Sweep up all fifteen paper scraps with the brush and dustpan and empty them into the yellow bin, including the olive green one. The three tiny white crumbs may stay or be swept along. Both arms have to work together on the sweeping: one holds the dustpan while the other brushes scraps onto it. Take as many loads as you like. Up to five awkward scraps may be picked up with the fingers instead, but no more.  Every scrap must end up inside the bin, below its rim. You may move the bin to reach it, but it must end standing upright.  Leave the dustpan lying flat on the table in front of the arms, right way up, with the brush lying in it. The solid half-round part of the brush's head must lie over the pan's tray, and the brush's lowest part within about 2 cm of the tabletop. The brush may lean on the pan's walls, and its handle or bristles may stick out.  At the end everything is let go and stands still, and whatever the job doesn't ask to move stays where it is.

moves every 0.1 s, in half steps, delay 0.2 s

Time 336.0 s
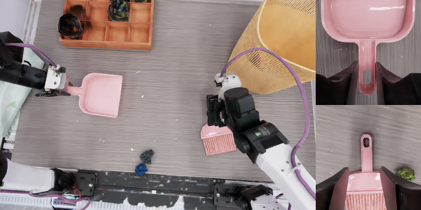C580 R545669280487583554597501523048 L429660293569572493490500400025

R455514429480446473500
R454508441484446475500
R452506447486446475500
R452508447486446475500
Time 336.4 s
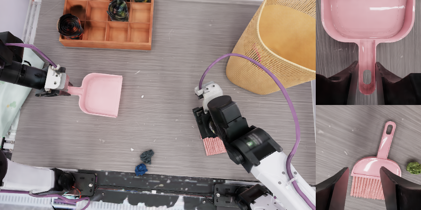C580 R536669270482588544588495547048 L429660293569572493490500400025

R454512447488446473500
R456510447488446473500
R456510447488444473500
R458508449490446473500
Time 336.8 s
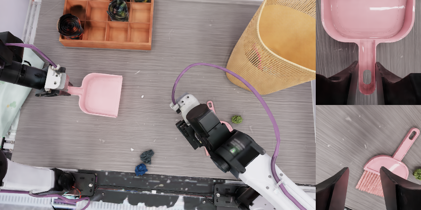C580 R527669263478591535572491569048 L429660293569572493490500400025

R458508449490444473500
R460508449490444473500
R460510449490444473500
R460510449490444473500
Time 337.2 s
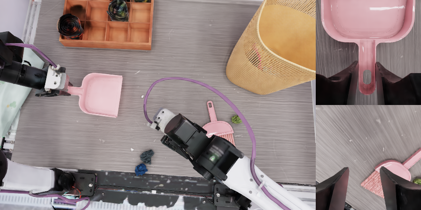C580 R518669256477594527550487585048 L429660293569572493490500400025

R458510447490444473500
R460508447490444473500
R460508447490444471500
R462510447488442471500
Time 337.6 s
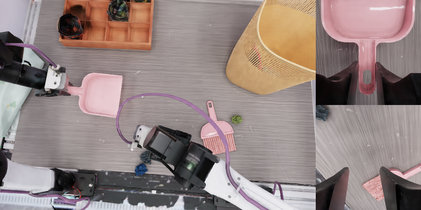C580 R509669250479596520525486596048 L429660293569572493490500400025

R462510447488442471500
R464512444488442471500
R466510444490442471500
R466510444490442471500
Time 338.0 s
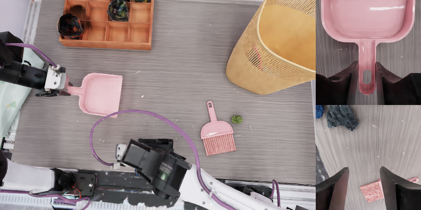C580 R499669244483598513498487599048 L429660293569572493490500400025

R468510444490442469500
R470512446490442469500
R476514448490446471500
R489514455490456473500
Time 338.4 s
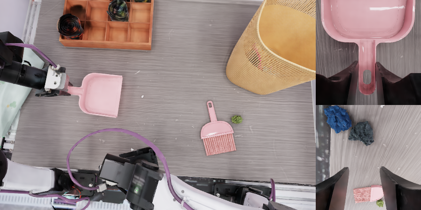C580 R489669237488599507472490595048 L429660293569572493490500400025

R497516462490466475521
R502518468492474478521
R504520472493480480516
R508522473495484480500
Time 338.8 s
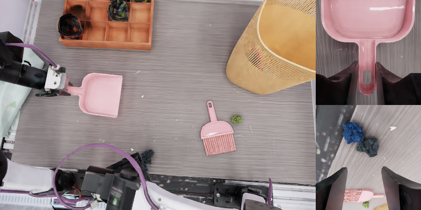C580 R484670232492600503456494589068 L429660293569572493490500400025

R506520475495486482500
R506518475495486482500
R506518475495486484500
R506518475495486484500
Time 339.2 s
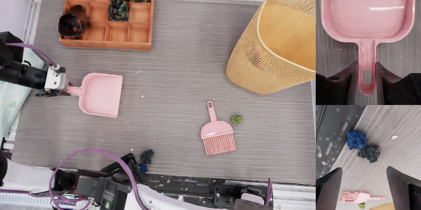C580 R481672230494600502451495587069 L429660293569572493490500400025

R511516479495488484500
R513514483495492484500
R517512485495494484500
R519512487495494486500
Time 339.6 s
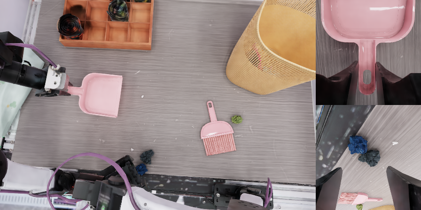C580 R480673229495600502449496586069 L429660293569572493490500400025

R521512486497494486500
R521512486497494486500
R519512487497494486500
R515510491497496488500
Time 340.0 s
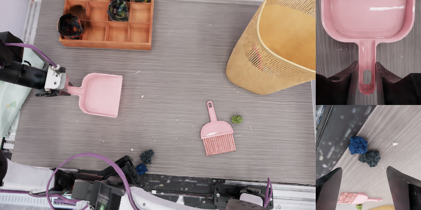C580 R480673228496600501448497585069 L429660293569572493490500400025

R510504495498498494500
hold
R498494502
R496494502
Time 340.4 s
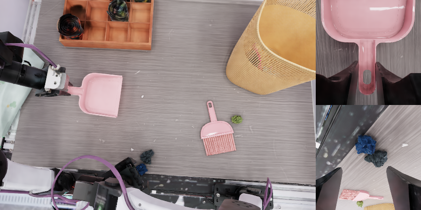C580 R483675227502600500446501584069 L429660293569572493490500400025

R496494502
R496494502
R496496502
R498496502
R498496502
R498496502
R498496502
R498496502
R498496502
R498496502
R498496502
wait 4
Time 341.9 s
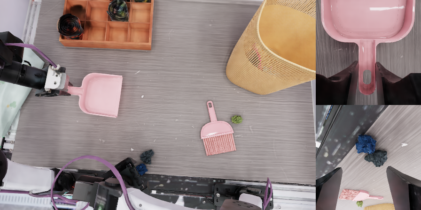C580 R482674227501600500446501584069 L429660293569572493490500400025

hold
R498526498500500500494
R494552496500500500494
R496572496500500498495
R504588496
R510584495499500492500
R510578495499500492500
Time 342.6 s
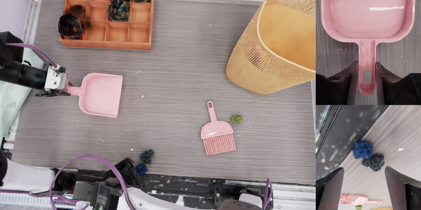C580 R480677227498600500446498584064 L429660293569572493490500400025

R512562497499500492500
R512548497499500492500
R516542497499500490494
R520542495499500488494
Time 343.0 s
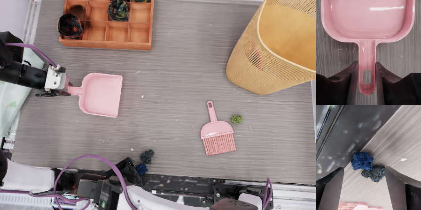C580 R479682227496600501446497584064 L429660293569572493490500400025

R522540494499500486488
R522540494499500486488
R522536494499500486488
R516524497499500492488
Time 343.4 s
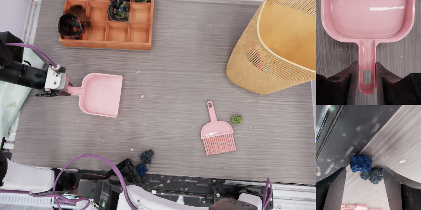C580 R480684227498600500446498584050 L429660293569572493490500400025

R506508498500500498488
R498498500500500502488
R496494500500500502488
R496494500500500502488
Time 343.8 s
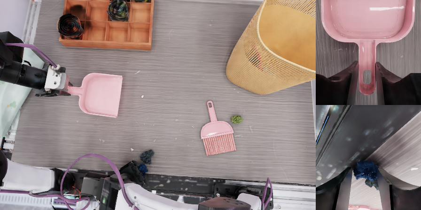C580 R482688227502600500446501584035 L429660293569572493490500400025

R496494500500500502488
R496494500500500502494
R496494500500500502494
R496494500500500502494
